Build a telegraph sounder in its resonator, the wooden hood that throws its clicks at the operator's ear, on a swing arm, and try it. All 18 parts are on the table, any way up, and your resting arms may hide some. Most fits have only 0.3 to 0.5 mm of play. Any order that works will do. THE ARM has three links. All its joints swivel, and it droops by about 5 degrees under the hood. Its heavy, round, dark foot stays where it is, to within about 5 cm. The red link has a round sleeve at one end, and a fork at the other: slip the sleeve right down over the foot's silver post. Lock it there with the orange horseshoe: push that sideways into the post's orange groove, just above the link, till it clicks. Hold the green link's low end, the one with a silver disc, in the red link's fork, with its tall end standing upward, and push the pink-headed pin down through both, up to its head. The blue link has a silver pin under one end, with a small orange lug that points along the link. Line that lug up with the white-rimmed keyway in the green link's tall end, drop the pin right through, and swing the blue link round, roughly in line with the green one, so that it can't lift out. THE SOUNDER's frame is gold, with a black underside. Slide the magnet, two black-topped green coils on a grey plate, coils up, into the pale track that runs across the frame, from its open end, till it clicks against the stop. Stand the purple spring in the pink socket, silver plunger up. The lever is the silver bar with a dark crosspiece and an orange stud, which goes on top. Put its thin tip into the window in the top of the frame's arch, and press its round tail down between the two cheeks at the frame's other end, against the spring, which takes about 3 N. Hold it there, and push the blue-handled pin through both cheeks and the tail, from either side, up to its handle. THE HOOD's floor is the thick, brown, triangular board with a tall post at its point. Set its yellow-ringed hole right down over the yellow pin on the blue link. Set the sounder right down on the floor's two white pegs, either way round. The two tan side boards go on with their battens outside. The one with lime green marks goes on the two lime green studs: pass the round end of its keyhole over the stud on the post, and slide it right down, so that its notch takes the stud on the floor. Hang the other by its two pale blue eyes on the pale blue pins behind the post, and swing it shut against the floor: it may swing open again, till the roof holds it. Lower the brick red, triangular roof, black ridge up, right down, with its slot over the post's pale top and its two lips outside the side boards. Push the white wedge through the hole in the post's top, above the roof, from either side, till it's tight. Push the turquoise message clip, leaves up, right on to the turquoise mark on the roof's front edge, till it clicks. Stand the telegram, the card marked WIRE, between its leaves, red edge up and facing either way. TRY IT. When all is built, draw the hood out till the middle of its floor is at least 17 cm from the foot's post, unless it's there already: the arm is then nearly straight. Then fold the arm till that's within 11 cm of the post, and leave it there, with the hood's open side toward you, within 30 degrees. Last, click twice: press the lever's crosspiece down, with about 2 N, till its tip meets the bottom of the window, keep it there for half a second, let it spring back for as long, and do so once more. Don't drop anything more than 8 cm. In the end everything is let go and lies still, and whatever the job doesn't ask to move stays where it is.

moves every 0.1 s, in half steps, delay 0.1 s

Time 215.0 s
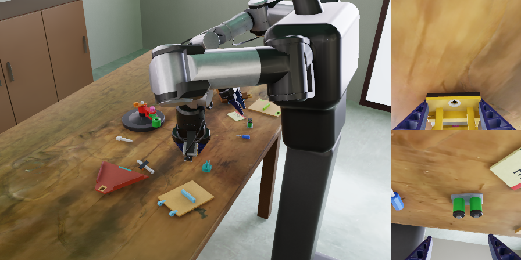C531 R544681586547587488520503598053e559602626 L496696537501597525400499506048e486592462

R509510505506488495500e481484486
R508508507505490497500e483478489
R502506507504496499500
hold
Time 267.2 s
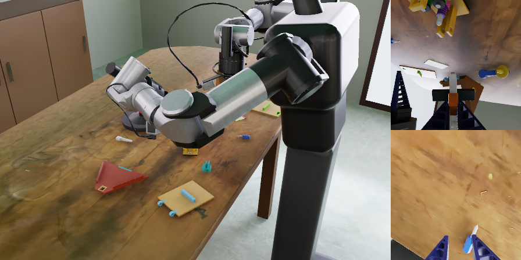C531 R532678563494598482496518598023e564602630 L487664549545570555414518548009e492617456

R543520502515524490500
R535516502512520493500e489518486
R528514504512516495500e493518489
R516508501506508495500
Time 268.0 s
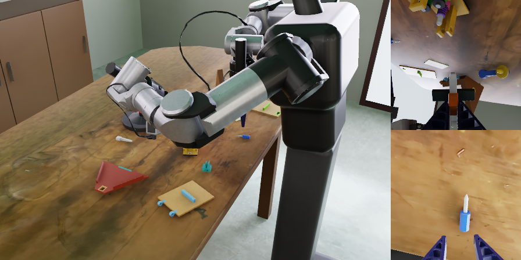C531 R542683563499600496519504598028e561606626 L487664549545570555414518548009e492617456

R514506502505508497500
R514508502505508497500
R512506502505506497500
R508502500
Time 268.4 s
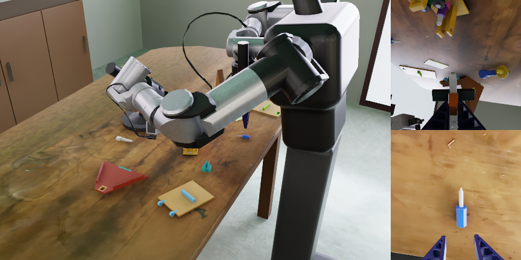C531 R544684564500600499524500597028e560607625 L487664549545570555414518548009e492617456

hold
hold
hold
R499518504
R499532504501502502500
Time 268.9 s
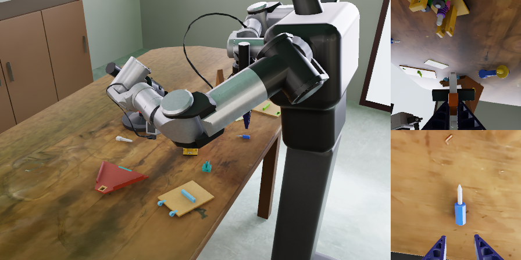C531 R544685564500600500524500597028e560608625 L487664549545570555414518548009e492617456

R501530502
R502522501
R499520502
R500520500
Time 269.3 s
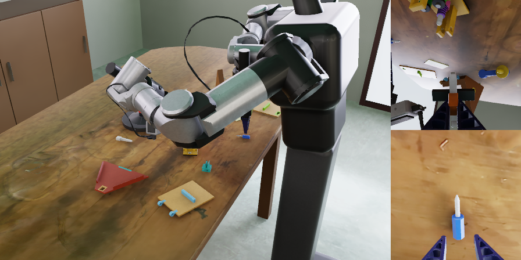C531 R544691564499600501525500597028e561611625 L487664549545570555414518548009e492617456

R500516500
R500514500
R500514500
R501516498
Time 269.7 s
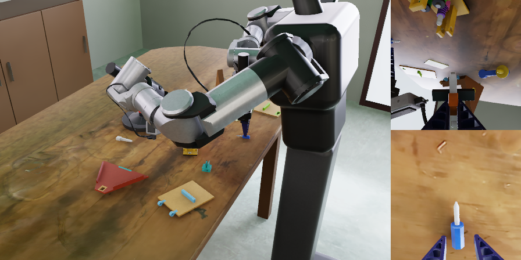C531 R544694565499600501525500597028e561612624 L487664549545570555414518548009e492617456

R501512498
R500506500
R500502500
R500502500502500501472
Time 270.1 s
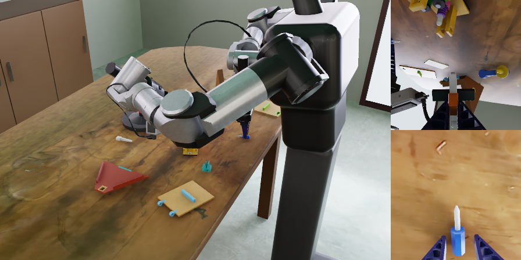C531 R544695564500600501525500597028e562613624 L487664549545570555414518548009e492617456

R500502500502500501472
R500500500500500500486
R500500500500500500490
R500500500500500500490
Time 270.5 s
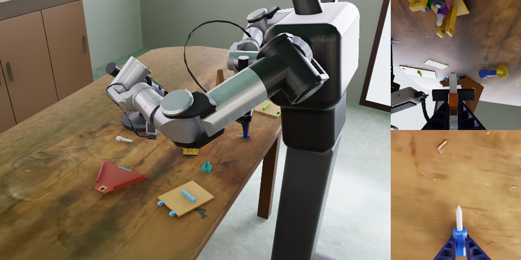C531 R544695564499600501525499597011e561612624 L487664549545570555414518548009e492616456

R500500500500500500490
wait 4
R500478500 L508512502490492505492
R498454499 L514524502478484512492
R473456492489498503490 L524528503475484513492
R455472484478494504490 L524526505476484516492
R446486484470494502490 L522526504476484516492
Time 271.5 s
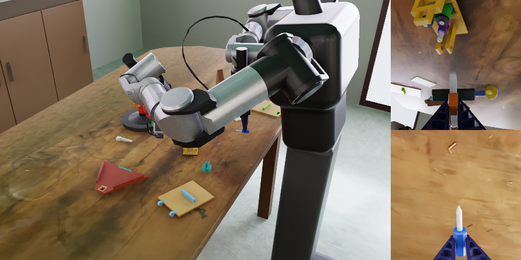C531 R540688563499600493522507597011e563610626 L489670549530583547406517531009e492614454

R447492482466494502490 L524524505478484517492
R444496485465496504490 L522526504480482517492
R446496484465494504490 L524526503480482517492
R446496486465494504490 L526524504480482517492
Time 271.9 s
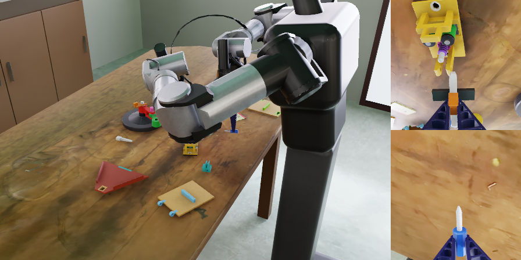C531 R530687558499595467514532594011e568611630 L491676549513593536401508513009e491612457

R444496485465494504490 L525524505480482517492
R444496485465496504490 L520528496488490511492
R444496483465496504490 L517530484494496505493
R467500492480498503490 L509520484
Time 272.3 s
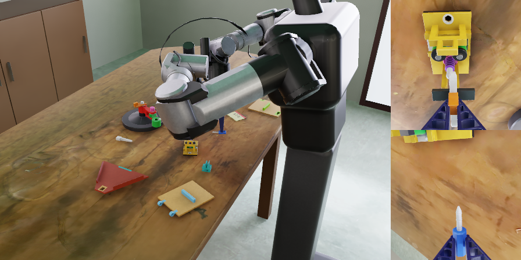C531 R519685555498583444507556583011e570616629 L495682548501596527400500503009e490613461

R471500493484500504490e502528486 L506506495
R469496486477496506490e499532481
R467496490479498502490
R480498496487500500490
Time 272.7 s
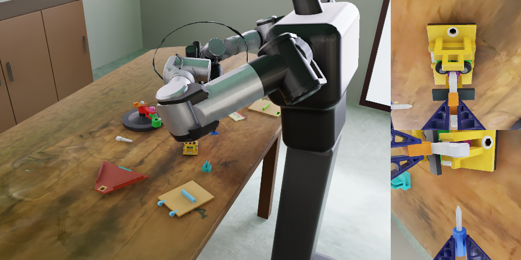C531 R513685553498575434503567575011e569621626 L495683547501596527400501503009e490614461

R484502497
R484504497498500501490
R485502495
R484502497496500501490
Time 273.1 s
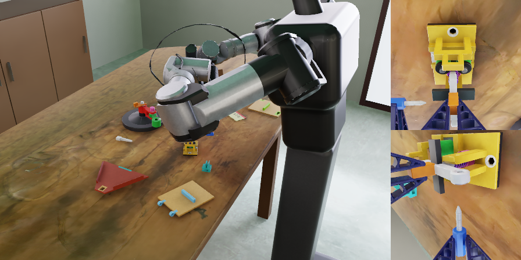C531 R510686552497573432503568573011e567622624 L495683547501596527400501503009e490614461

R484502497
R485504500
R488500497
R494498498
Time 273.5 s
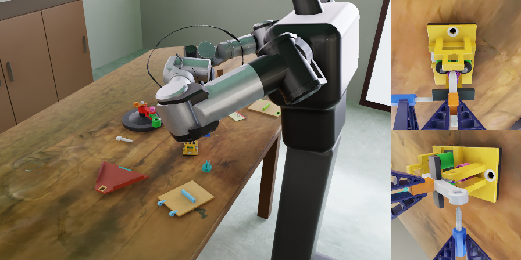C531 R507687552497572430503570572011e566623622 L495683547501596527400501503009e490614460

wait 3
L501498496
L500498492502502501492
L499500489
L500502487
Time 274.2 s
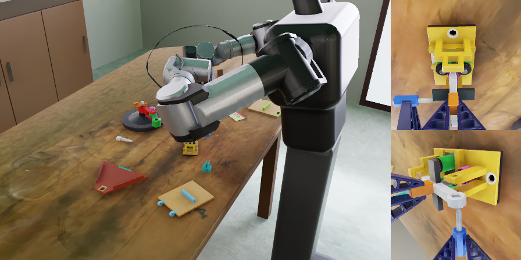C531 R507686552497572430503570572011e565623622 L495683546501596527400500503009e490614459

L502502488
L502502488
L501502490
L499502489
